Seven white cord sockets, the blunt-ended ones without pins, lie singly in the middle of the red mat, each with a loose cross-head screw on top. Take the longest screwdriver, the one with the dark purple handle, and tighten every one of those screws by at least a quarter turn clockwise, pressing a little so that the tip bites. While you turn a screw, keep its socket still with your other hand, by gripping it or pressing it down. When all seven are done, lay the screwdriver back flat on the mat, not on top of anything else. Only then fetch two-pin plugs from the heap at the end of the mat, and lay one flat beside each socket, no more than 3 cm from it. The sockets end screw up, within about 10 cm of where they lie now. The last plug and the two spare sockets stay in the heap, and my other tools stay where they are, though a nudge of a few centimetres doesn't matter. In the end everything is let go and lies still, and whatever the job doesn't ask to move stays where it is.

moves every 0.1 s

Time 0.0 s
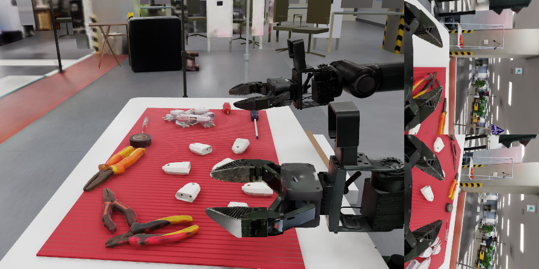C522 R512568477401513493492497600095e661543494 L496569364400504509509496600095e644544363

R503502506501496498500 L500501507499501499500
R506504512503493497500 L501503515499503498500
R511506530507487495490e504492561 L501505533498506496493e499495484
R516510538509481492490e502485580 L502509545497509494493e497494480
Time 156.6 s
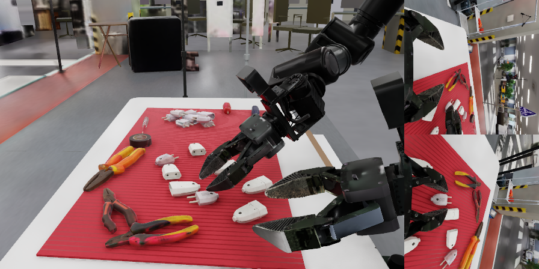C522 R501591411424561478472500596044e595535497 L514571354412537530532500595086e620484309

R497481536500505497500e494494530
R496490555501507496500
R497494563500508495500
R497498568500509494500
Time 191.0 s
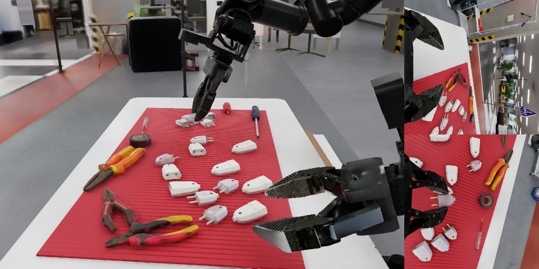C522 R496586489459591495483498598035e587521525 L514571354412537530532500595086e620484309

R509504433498508501490e502521464
R509504433498508501490e501515467
R510506435500506501490
R510508436499506500490
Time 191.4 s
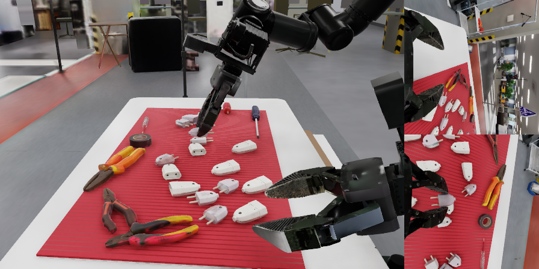C522 R498587463456590499495499600035e588528510 L514571354412537530532500595086e620484309

R509509442499506500490
R507518462499504500490e501504483
R506526477e500501496
R504528495
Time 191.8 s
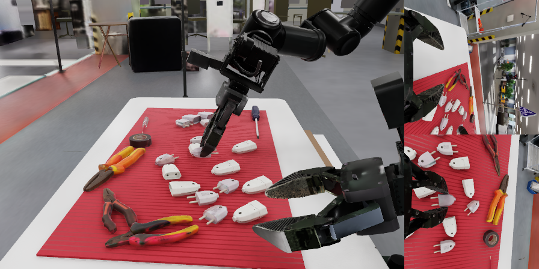C522 R500594450456590500500500600035e589530502 L514571354412537530532500595086e620484309

R502524498
R502517499
R502510499e496496507
R501505499500501500514e496496507
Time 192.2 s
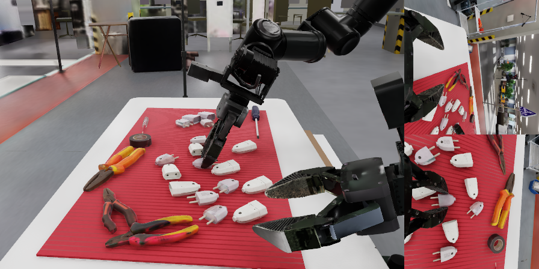C522 R501599449456590500501501600036e588530502 L514571354412537530532500595086e620484309

R500502502501500500512
R502501500500500500509
R501501500
R501502500
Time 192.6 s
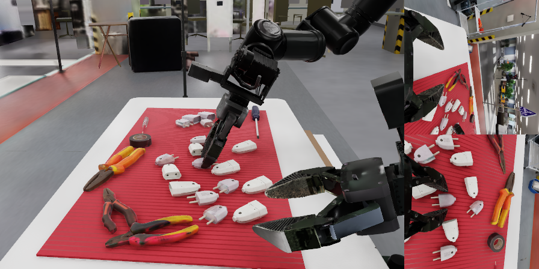C522 R501600449456590500501500600045e588529503 L514571354412537530532500595086e620484309

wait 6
R500496500
R500491500
R499481500
R499473501
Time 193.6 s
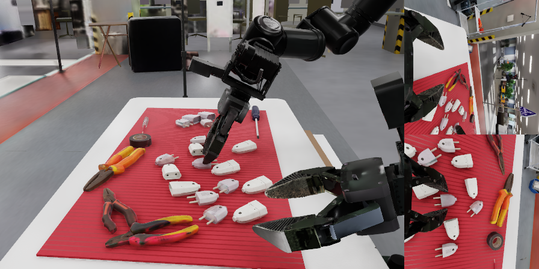C522 R502595449457590500501500600045e588529504 L514571354412537530532500595086e620484309

R498473512500505501500e496494514
R498478524501510501500e500496519
R500489543502516502500
R502495551501522503500
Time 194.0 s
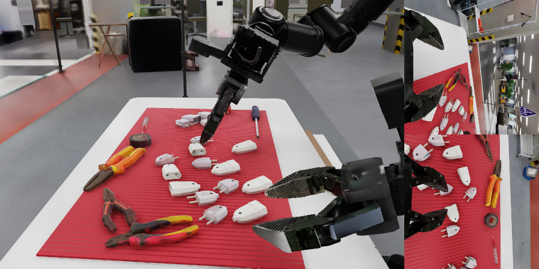C522 R501588462455589510520499598045e590530510 L514571354412537530532500595086e620484309

R505501561501525502500
R504500560501525502500
R503501562501525502500
R504501561501525502500e513503515
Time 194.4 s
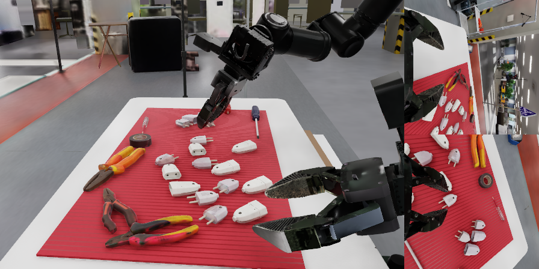C522 R502588484459587526550499586045e597533516 L514571354412537530532500595086e620484309

R504500563501526502505e507494526
R504500562502526502505
R503499560504523501500e477455548
R503499562505522501500
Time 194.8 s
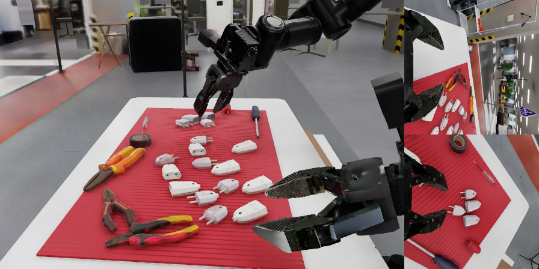C522 R504589512471586541582500557050e593522532 L514571354412537530532500595086e620484309

R502499545504516501500
R501499525502509501500
R500499511501504500500
R500500505
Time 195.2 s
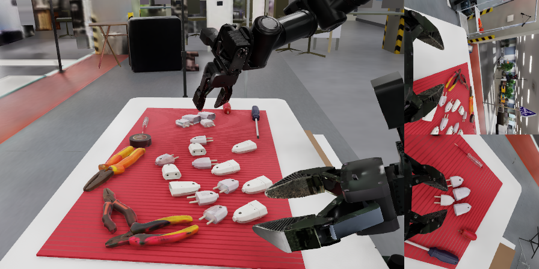C522 R504589522476585547588499547050e591517536 L514571354412537530532500595086e620484309

hold
hold
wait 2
R500504500
R500509500
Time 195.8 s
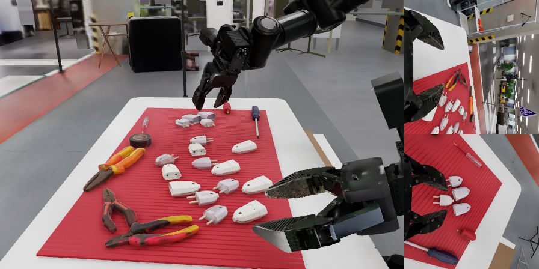C522 R504589522476585547589499546050e591517536 L514571354412537530532500595086e620484309

R500516500
R501520500
R502520500
R501518499
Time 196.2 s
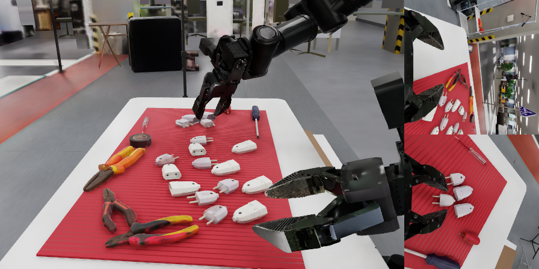C522 R504597522476585547589499546050e591519534 L514571354412537530532500595086e620484309

R500513499e496498497
R501509499e496496499
R499503501501500501471
R500501502500500500471
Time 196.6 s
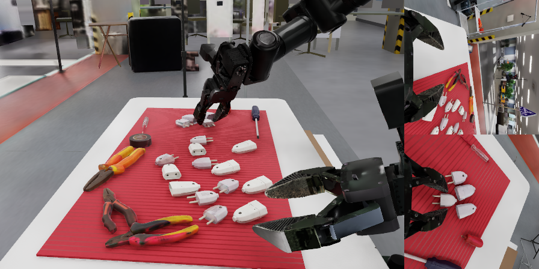C522 R504600522476585547589500546039e590518533 L514571354412537530532500595086e620484309

R500500500500500500478
R500500500500500500488
R500500500500500500488
R500500500500500500488
R500496500
R500492500
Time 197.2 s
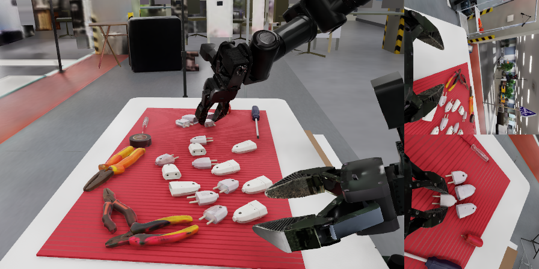C522 R504599522476585547589499546034e590518533 L514571354412537530532500595086e620484309

R499482500
R498474500
R497471500
R498471499e496484512
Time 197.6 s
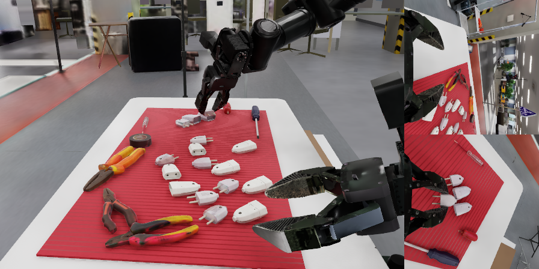C522 R504590522476585547589499546034e590515536 L514571354412537530532500595086e620484309

R499478499e495484510
R498485500
R500494500
hold
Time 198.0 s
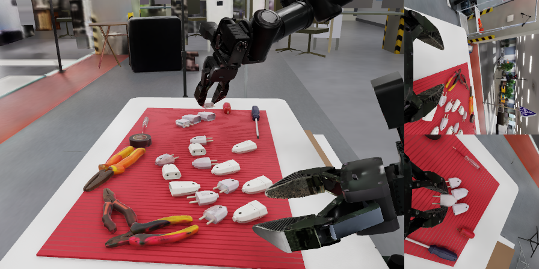C522 R504585522476585547589500546034e588511539 L514571354412537530532500595086e620484309

hold
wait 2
R504500493500496500490
R507501485500492500490
R515503468500484500490
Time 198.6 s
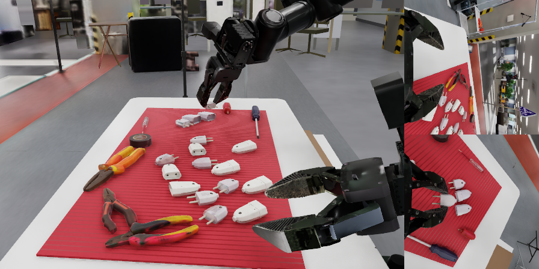C522 R506584517472585545584500554034e590511540 L514571354412537530532500595086e620484309

R521504454500478500490
R525505445500474500490
R526504443500473500490e503497506
R528504443500473499490e500497503
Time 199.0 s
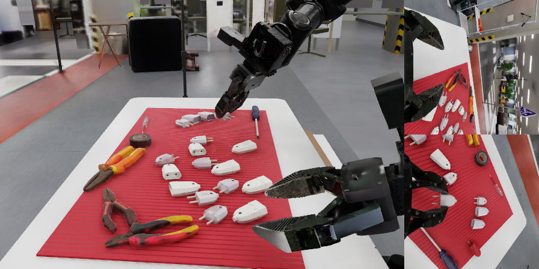C522 R516586495457585532559500581034e592511542 L514571354412537530532500595086e620484309

R526502443500473500490
R526503443500473500490
R527503443500473500490
R524505446499475500490
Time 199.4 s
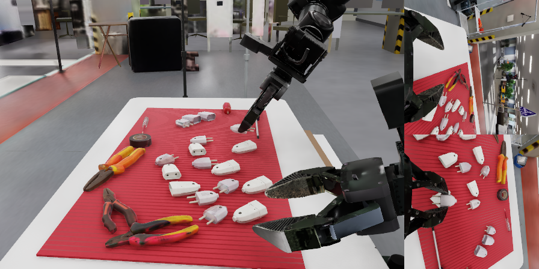C522 R527587472448585513524499597034e592512541 L514571354412537530532500595086e620484309

R522508451499478500490
R514516468500485500490
R509523481500492500490
R504525494
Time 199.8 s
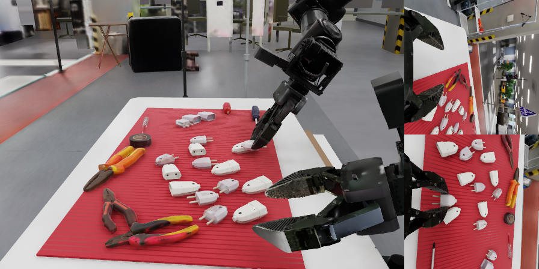C522 R531594461446584503506500600034e590514538 L514571354412537530532500595086e620484309

R503523497
R500515500
R500509499
R500503498500499500514
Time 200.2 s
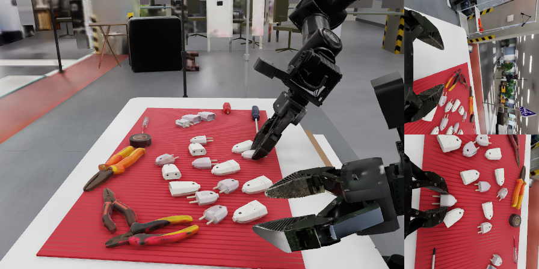C522 R532599461447585503506500600035e591516537 L514571354412537530532500595086e620484309

R501501498500499500511
R500500499500500500509
hold
hold
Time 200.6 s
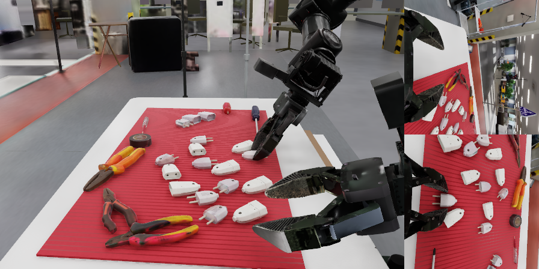C522 R532600461447585503505500600044e591516536 L514571354412537530532500595086e620484309

hold
hold
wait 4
R500496500
R500492500
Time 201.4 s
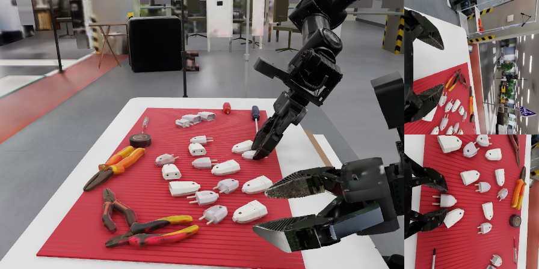C522 R532599460447585503505500600044e591516537 L514571354412537530532500595086e620484309

R500482499
R500474501
R499470508499497502500
R500471516499494504500
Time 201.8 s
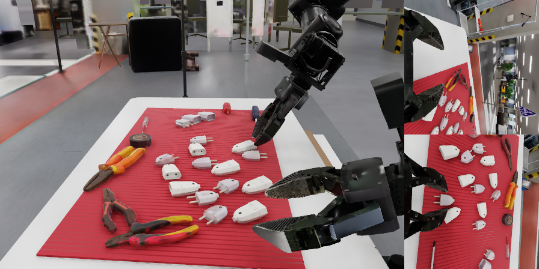C522 R532589462446584501502500600044e592511541 L514571354412537530532500595086e620484309

R501476526500492505500
R502480529499489506500
R503486530499490505500
R504487531500491504500
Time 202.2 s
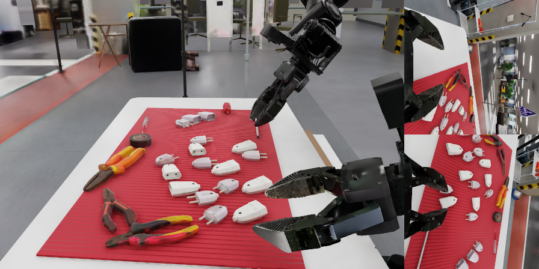C522 R533581473440579491488502599044e600501555 L514571354412537530532500595086e620484309

R504486532500490505500
R503486533500490506500
R504493520500495503500
R503494516500496502500
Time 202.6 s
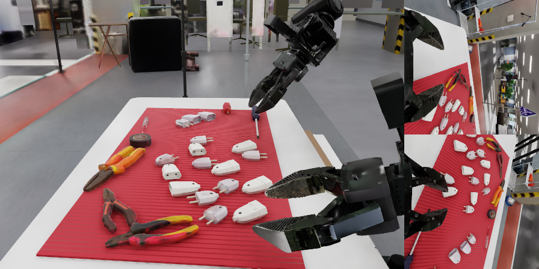C522 R533577483436575484476501597044e611492564 L514571354412537530532500595086e620484309

R503492516499493503500
R502493521500495503500
R503495516501496502500
R503496512501496501500
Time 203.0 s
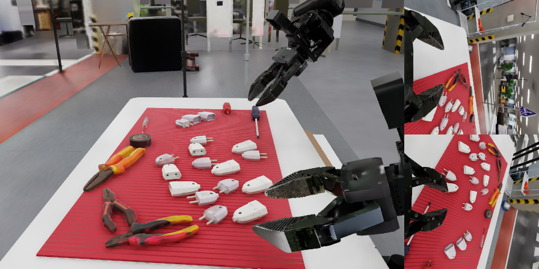C522 R534574490435573478469500595044e618487567 L514571354412537530532500595086e620484309

R502496509500497501500
R501496508
R502497507500498501500
R502497507500497502500
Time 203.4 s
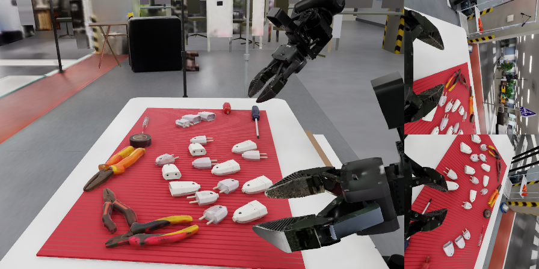C522 R534572493434571476465500594044e622484568 L514571354412537530532500595086e620484309

R502497508
R502498506500499500500
R502499503
hold
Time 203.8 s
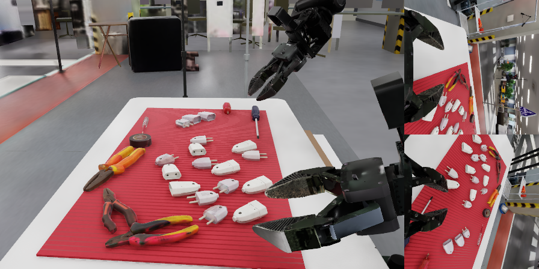C522 R534572495434571475464500593044e624483569 L514571354412537530532500595086e620484309

hold
hold
hold
hold
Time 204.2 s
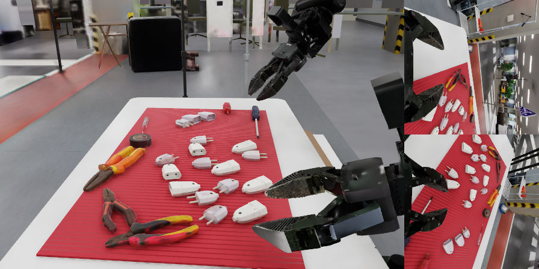C522 R535572495434571475464500593044e624483569 L514571354412537530532500595086e620484309

hold
hold
hold
hold
